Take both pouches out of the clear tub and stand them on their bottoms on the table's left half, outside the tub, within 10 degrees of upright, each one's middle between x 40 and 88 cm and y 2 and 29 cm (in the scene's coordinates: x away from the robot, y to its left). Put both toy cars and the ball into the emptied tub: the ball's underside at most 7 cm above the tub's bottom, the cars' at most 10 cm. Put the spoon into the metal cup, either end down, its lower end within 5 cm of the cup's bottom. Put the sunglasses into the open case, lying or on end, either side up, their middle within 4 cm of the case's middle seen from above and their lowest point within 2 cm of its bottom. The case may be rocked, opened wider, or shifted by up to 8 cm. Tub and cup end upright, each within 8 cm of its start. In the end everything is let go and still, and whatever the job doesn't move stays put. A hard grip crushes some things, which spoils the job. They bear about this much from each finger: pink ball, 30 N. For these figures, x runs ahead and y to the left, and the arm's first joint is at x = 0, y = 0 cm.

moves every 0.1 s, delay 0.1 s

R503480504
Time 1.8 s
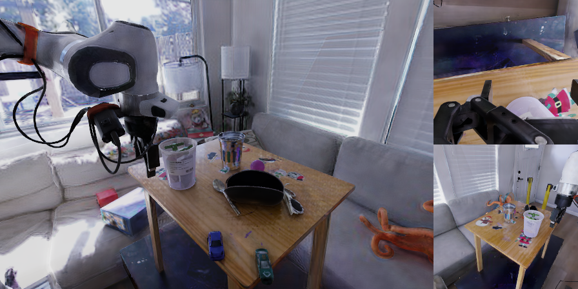C523 R450574384488598514444482581088e378494286

R506461509499501499500
R515450522496502497460
R523448533493503496460
R528460540491504495460
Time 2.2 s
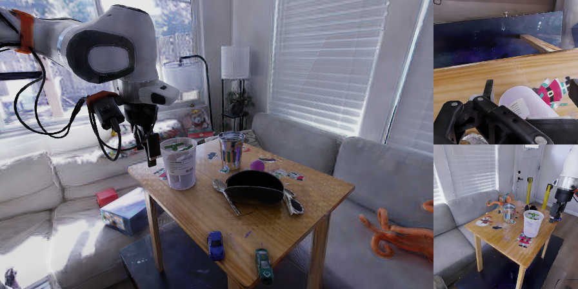C523 R451566387491598515443483581080e379493288

R531474542490504496460
R531485538490504498461
R525491527491503499471
R522492522492503499481
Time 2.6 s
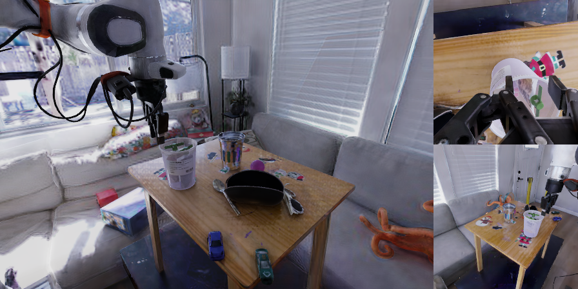C523 R458558399496599510445490583040e386490297

R519491518493503499491
R516490516494503498500
R514490514494503498500
R513491511495503498500
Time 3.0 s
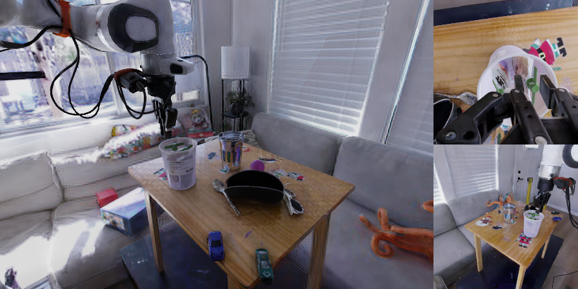C523 R462557405498600506445494584026e392489304

R512492509495503499500
R511493507495503499500
R511493507495503499500
R510493507495503499500
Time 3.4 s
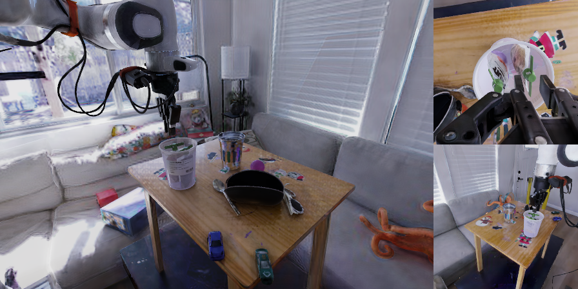C523 R464556408499600504446496584026e395489308

R509494506496502499500
R507494503496502499500
R506495501497502499500
R505495499497502499500
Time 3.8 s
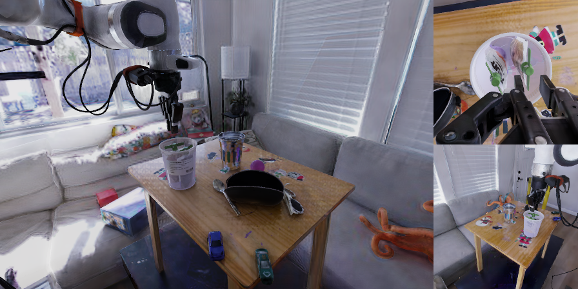C523 R466555410500600502447498584026e397489310

R504495498497502500500
R504495498497502500500
R504495498497502500500
R504496499
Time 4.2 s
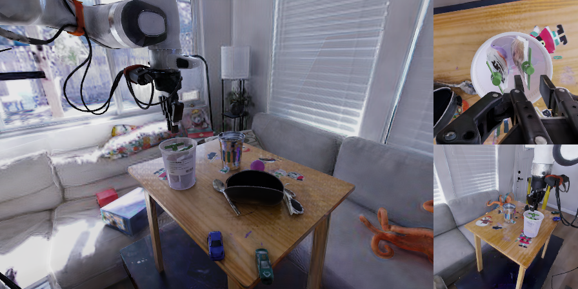C523 R466555410500600501447499585026e398489311

R502498500
hold
hold
hold
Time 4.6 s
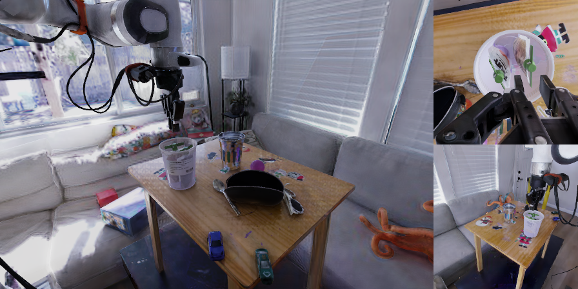C523 R467554410500600500448500585026e398489312

hold
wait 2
R498507502500507500500
R496515505500515499500
R496524506501514499500
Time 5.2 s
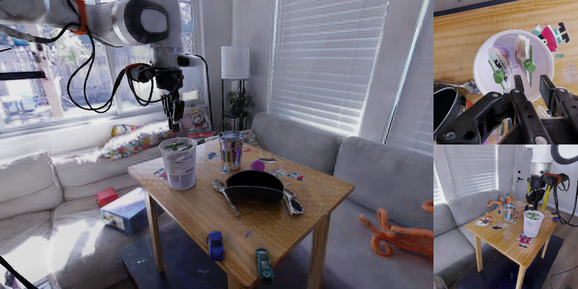C523 R467554410499600499451500587026e399489312

R497530505501510499500
R499531504501507499500
R500528502502505499500
R501523502502503499500
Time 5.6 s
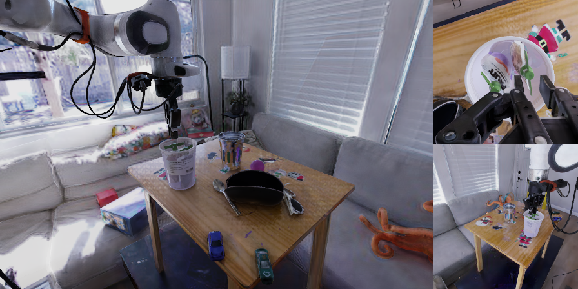C523 R465561411499600498461501592026e399489313

R501519501502502499500
R500516501502502499500
R500512502502502498500
R500512502503501498500
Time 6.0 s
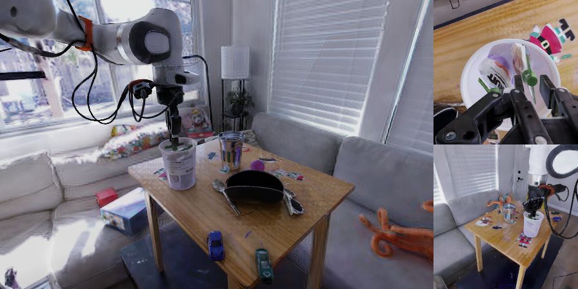C523 R466566411499600498463502593026e399489314

R501513502503501498500
R501514501
R501512500
R500509500
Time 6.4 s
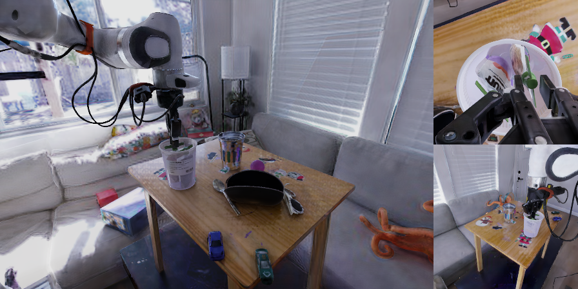C523 R466568412499600498464501593026e399489314

R500506501
R500505501
R500504501
R500504501
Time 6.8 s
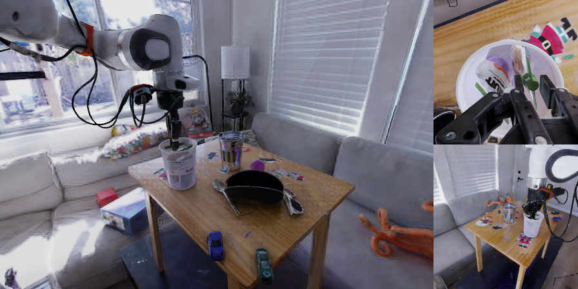C523 R466569412499600498464501593026e399489314

R499504500
R499502499
R498500498
R498499498
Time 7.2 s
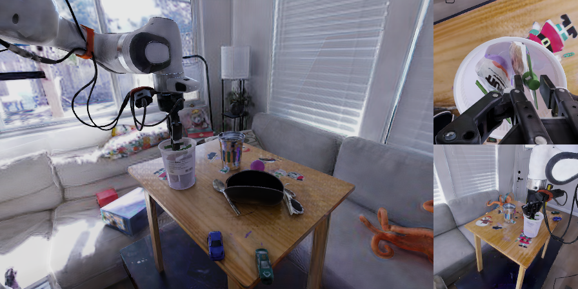C523 R466570412500600500464500593026e399489313

R498498499
hold
hold
hold
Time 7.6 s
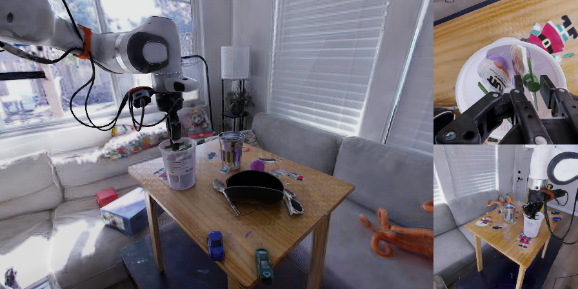C523 R466570411501600500464500593026e398489312

hold
hold
R500501501500500501473
R500501501500500501473
R500501501500500501477
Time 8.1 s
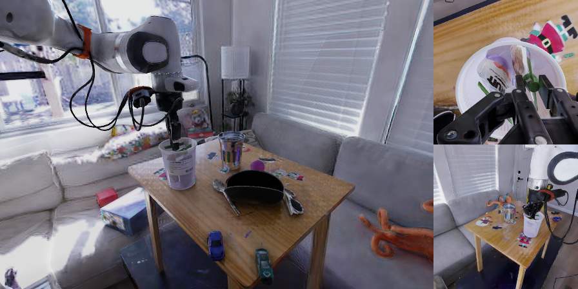C523 R466570411501600500464500593020e398489312

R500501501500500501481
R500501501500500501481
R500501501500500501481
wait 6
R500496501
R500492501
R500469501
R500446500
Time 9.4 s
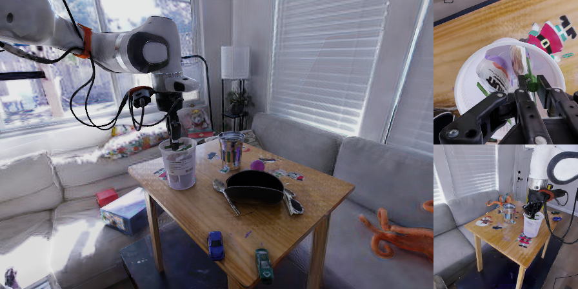C523 R466569412500600500464500593018e398489313

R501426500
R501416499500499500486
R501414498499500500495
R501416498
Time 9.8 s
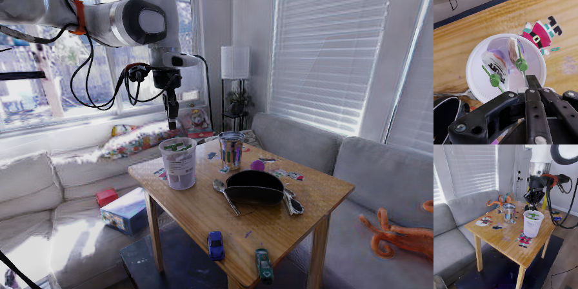C523 R465551412500600501464499593000e398489313

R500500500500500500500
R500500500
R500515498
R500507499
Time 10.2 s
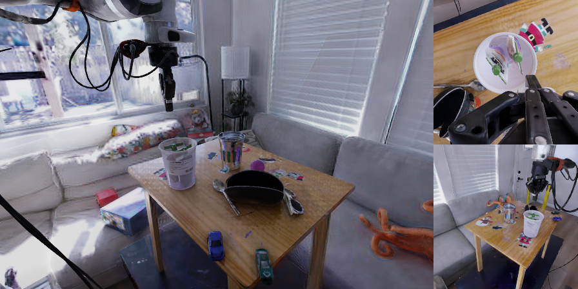C523 R464541412499600500464499593000e399489313

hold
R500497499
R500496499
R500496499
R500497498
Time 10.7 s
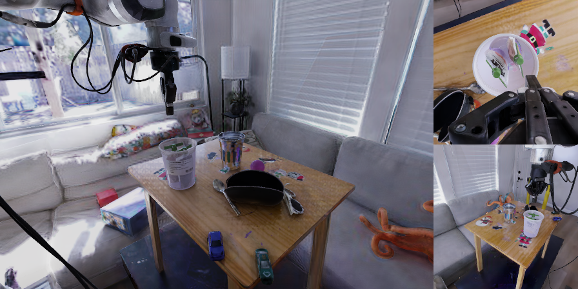C523 R465542412498600500464500593000e400489314

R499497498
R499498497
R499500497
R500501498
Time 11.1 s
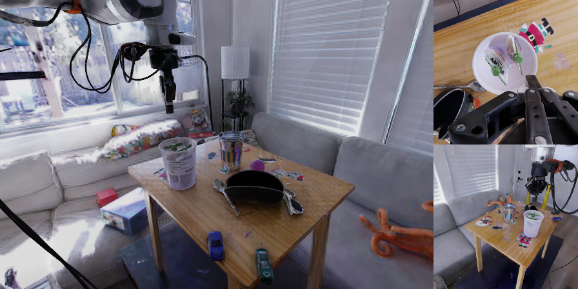C523 R464541412499600501464499593000e399489313

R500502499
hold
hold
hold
